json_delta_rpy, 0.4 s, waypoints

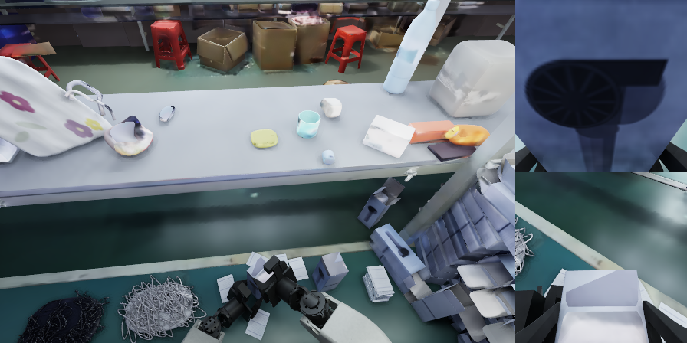R 439 25 187, 61 59 -52, 69 -72 0, 64. L 434 41 50, 66 -69 -31, -72 -69 0, 67. Base. Camera 159 59 990, 66 -2 -75, 0 -100 2

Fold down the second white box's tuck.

{"right": {"rotation": {"roll": 0.0, "pitch": 0.1, "yaw": 0.1}, "grip": 0.89}, "left": {"position": {"x": 3.0, "y": -1.4, "z": 5.1}, "rotation": {"roll": -0.4, "pitch": -0.8, "yaw": 0.0}, "grip": 0.93}, "base": {"forward": 0.0, "left": 0.1, "turn_left": 0.0}}
